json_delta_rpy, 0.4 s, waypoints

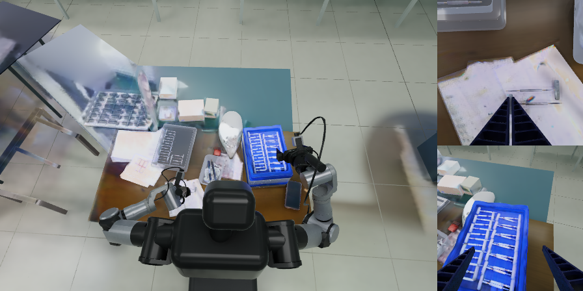R 442 -318 318, 79 22 -57, 26 -96 0, 103. L 310 225 16, 43 -6 -90, -14 -99 -1, 5. Camera -108 -11 1381, 46 2 -89, 2 -100 -1

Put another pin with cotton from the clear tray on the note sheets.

{"left": {"position": {"x": 7.7, "y": 1.5, "z": 24.6}, "rotation": {"roll": 0.0, "pitch": 0.0, "yaw": -0.1}, "grip": 0.17}}
